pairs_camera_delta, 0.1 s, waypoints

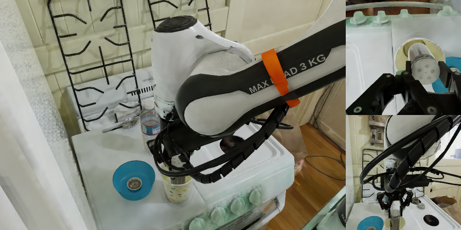R 12 115 643, 3 76 65, -92 28 -29, 42. Camera 681, 0 -74 -67

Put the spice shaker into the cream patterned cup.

position x=-1 y=+21 z=+25 rotation rx=+1.7 ry=+0.3 rz=+1.4 grip=-40
